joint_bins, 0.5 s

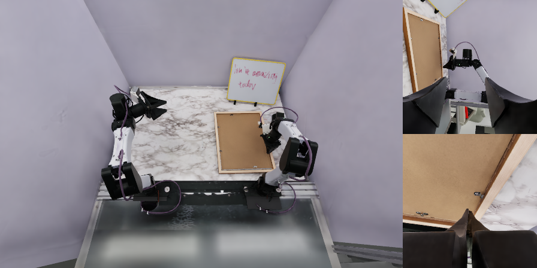R joints -12 89 56 -57 -2 -29, 214 -363 52, 1 3 -100, 27 -96 -3, 0. L joints 14 71 58 -1 66 -73, 328 214 326, 61 -78 -12, 2 -13 99, 60. Camera -187 38 959, 49 -1 -87, 0 -100 1

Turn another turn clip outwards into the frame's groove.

165 89 98 122 130 167 0 128 128 128 128 128 128 176
